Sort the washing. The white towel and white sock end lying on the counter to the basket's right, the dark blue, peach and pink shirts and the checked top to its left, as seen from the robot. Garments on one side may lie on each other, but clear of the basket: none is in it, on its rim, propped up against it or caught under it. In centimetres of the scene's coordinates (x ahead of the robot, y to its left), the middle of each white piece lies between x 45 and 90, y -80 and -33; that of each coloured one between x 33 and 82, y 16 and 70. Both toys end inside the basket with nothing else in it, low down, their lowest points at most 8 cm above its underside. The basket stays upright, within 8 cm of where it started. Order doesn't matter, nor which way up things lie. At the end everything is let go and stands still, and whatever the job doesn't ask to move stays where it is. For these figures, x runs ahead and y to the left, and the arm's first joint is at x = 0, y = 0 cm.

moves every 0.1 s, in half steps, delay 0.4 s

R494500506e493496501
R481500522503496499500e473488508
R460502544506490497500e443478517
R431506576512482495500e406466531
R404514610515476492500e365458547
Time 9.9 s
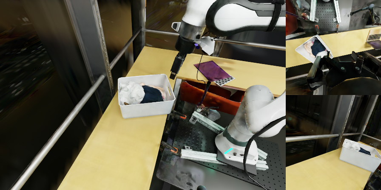C546 R535614379481597488461481410087e654556336

R382528638517472489500e331458563
R367548658517466486500e304466580
R357568672518462484500e287484596
R354588680516460484500e282506609
R361606682513458484500e288528619
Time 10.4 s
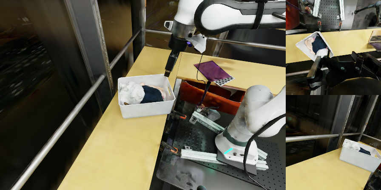C546 R524617392484598492471488405087e639553343

R370620677510458485500e300550621
R383626669509458487500e322566619
R401622653508462489500e347576610
R418610631507466490500e374578598
R437588604506472494500e405570578
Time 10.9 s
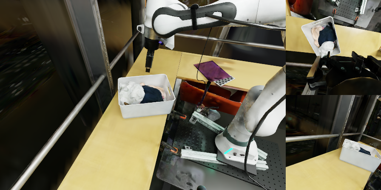C546 R502636422494600497494497400087e608554359

R453556575504480497500e436554556
R465522547503486499500e464534533
R478498529504490500500
R484484516504494502500
R492482511
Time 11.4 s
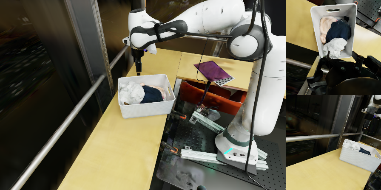C546 R492657441501600498509498400087e588563372

R495486509
R498490508
R501494507
R501496503
hold
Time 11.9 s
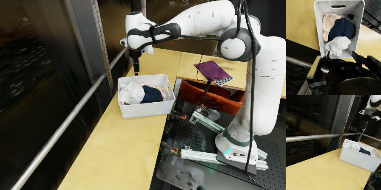C546 R489657443500600499512499401087e585566375

hold
hold
hold
hold
hold
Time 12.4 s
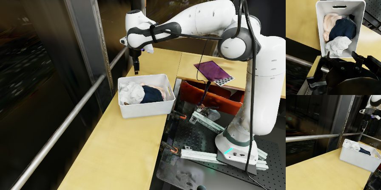C546 R489656444500600500513500401087e585566376

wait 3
R502530501500500500487
R501560503501500498487
R501574503501500498490
R500592504502502501486
R501598503503502504488
R502588501503502504487
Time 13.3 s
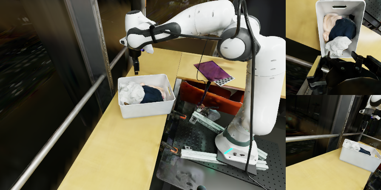C546 R489658444501600499513499401075e584567376

R504588500503502504489
R504590500503502504493
R504582500503502504493
R504584500
R504578500
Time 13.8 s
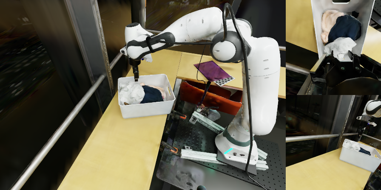C546 R489677445502600499513499401058e580571379

R504570500
R504558500
R503548499
R503538499
R504532497
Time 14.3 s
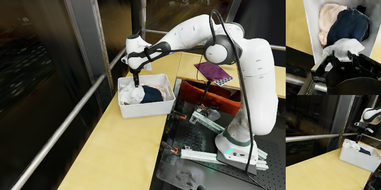C546 R489690445502600499513499401054e577575382

R505526498
R505522498
R505522498
R505522498
R505522498
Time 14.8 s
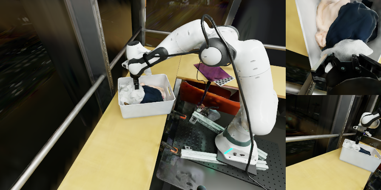C546 R489698445502600499513499401054e574578383

R505518498
R505512498503502504460
R505508498503502504460
R505506498503502504460
R505506498503502504460
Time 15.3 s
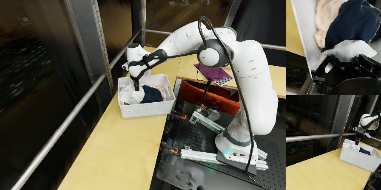C546 R489701445502600499513499401054e574579384

R506508497502502501465
R506508497502502501467
R506506497502502501467
R506506497502502501467
R507504495
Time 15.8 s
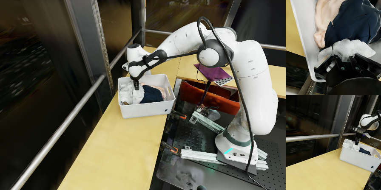C546 R489701445502600499513499401033e573580384

R507502495
R507502495
R507502495
R507502495
R507502495
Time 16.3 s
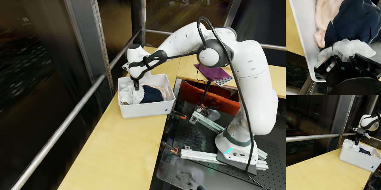C546 R489702445501600500513500401033e574580384

R507502495
R507502495
R507502495
R507502495
R507502495
R507502495
R504476497
R501450498
R501408498
R504368497
R506338501
R509324505
R515326515
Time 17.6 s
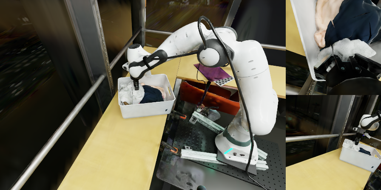C546 R488698446500600500513500401033e576577383

R520334522
R523342533
R525348538
R519390528
R509432516
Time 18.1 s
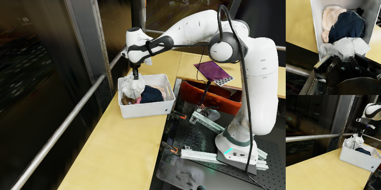C546 R489669448500600501512501401032e581570379

R504468505
R501486498
R500490496
R499488497
R498488499
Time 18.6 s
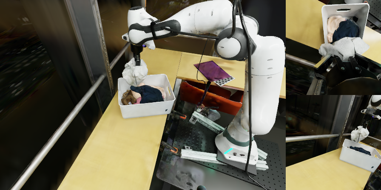C546 R492654453500600501511501401032e585568378

R496490500
R496494500
hold
hold
hold
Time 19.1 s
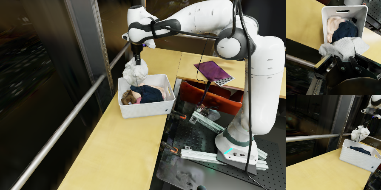C546 R492653452501600500512500401032e585568378

hold
hold
hold
hold
hold
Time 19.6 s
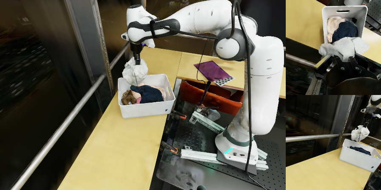C546 R492653452501600500512500401032e584568379

R508500527503500504490
R518500555506500506490
R523500579510500507490
R525502593510500510490
R525504600510500510490
R523504597510500510490
R520506597510500510490
R517504595512500511490
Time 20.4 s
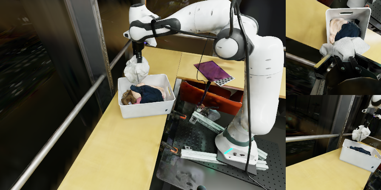C546 R496652462499600504512504401032e585569381

R516504593512500511490
R515508594512500511490
R517510595512500511490
R517512595510500510490
R517520595510500510490
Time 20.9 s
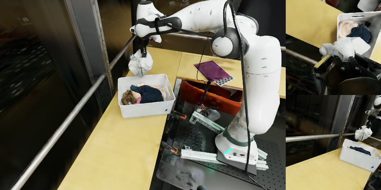C546 R501652478496599510512511401032e586570385

R516526597512500511490
R515530594512500511490
R515542590509500509490
R514550587505500507490
R513554582503500506490
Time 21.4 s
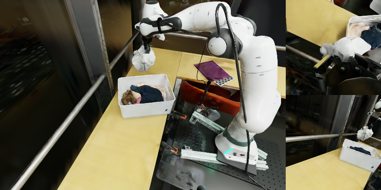C546 R507655496491598518511519402032e586575391

R507566575503500506490
R504576568502500505490
R502580560
R500586555
R498588549503500506490
